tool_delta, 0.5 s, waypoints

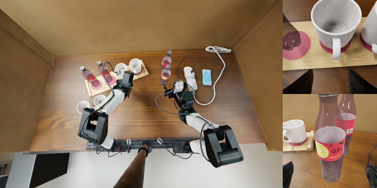R 169 721 338, -30 23 92, 95 0 31, 93. L -155 768 389, -25 70 67, 94 3 33, 44. Camera 879, -3 94 34, 100 4 0

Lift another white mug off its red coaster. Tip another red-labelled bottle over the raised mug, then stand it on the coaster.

R500500500500500500501 L511509497499503498499
